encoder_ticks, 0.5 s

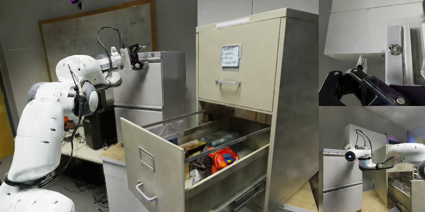R joints 13 23 14 -66 -107 124 13, 804 161 670, 85 -49 19, 23 2 -97, 80. Camera -176 -545 642, 81 53 -24, 53 -84 -5
2197,2305,2207,1297,826,3455,2195,80

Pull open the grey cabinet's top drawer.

2192,2327,2207,1331,827,3482,2188,80
